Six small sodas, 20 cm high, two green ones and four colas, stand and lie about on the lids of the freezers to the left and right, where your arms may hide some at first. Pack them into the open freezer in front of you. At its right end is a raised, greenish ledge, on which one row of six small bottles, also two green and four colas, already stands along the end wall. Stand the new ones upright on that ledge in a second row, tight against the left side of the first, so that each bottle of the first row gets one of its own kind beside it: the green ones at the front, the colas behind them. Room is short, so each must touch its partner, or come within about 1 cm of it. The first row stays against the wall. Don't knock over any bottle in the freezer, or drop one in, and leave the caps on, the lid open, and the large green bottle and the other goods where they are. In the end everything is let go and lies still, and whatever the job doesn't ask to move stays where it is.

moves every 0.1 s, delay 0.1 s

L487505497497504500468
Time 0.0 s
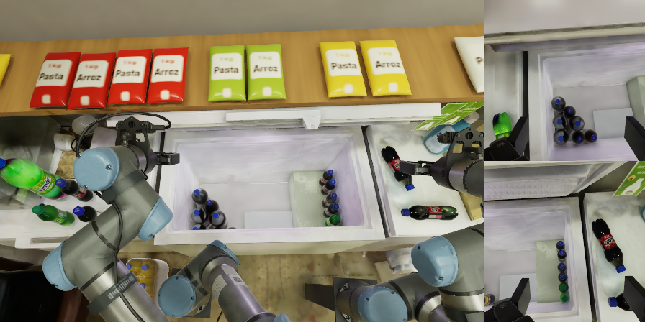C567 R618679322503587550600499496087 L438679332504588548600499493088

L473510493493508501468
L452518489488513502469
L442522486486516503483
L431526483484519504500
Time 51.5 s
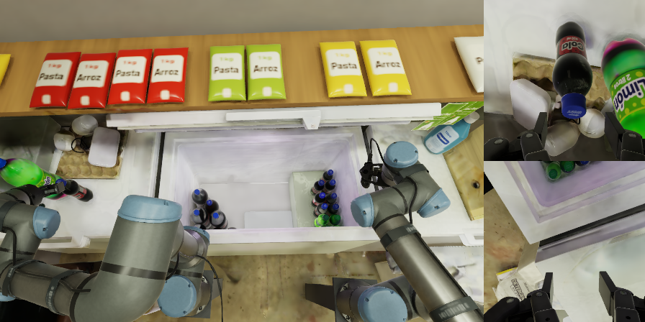C567 R626740314531594488535500594046 L331725326490585552402500481056

hold
hold
hold
hold
hold
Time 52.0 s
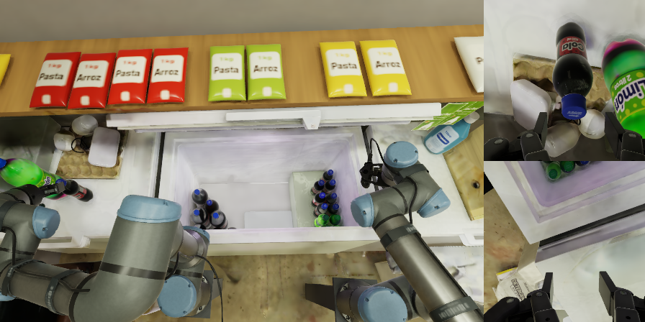C567 R626740314531594488535500594046 L331726326490585552402500481056

hold
L499505504
L498510508
L497516512
L498519513
L499518512
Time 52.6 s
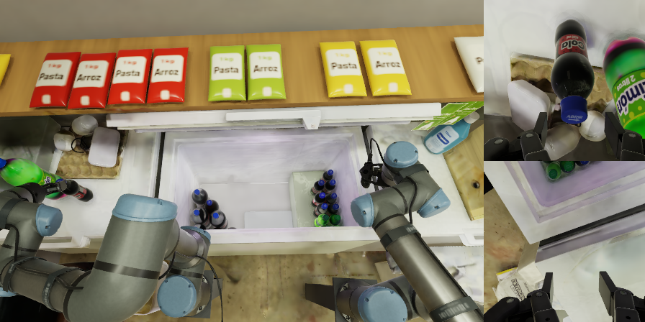C567 R626740314531594488535500594046 L330729329490585552402500482056

L499516510
L499512507500500500492
L499509505500500500492
L500505502500500500464
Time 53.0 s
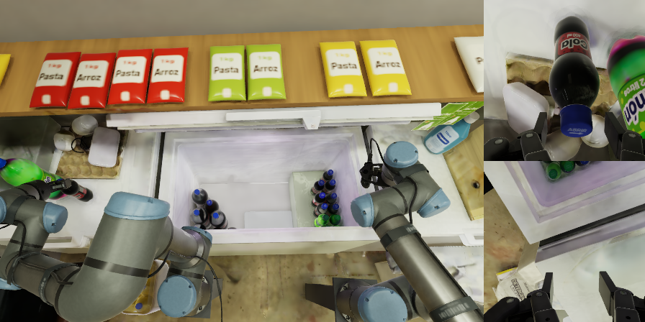C567 R626740314531594488535500594046 L330734332491585552402500482052

L500503501500500500471
L500502500500500500472
L500501500500500500486
L501497500500500500489
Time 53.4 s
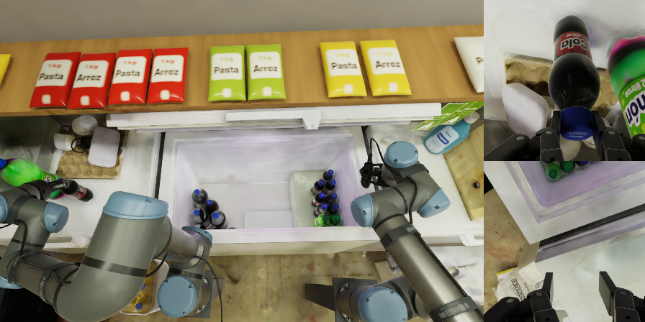C567 R626740314531594488535500594046 L330735333490585552402500482031

L501493500500500500489
L501484500500500500489
L499477500
L499478500
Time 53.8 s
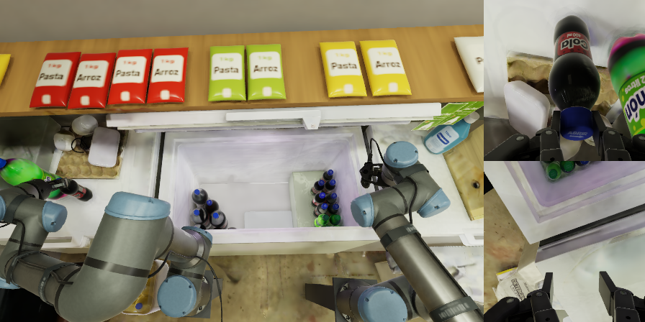C567 R626740314531594488535500594046 L330732333491585552402501482031

L499483500
L500491500
L500495500
hold
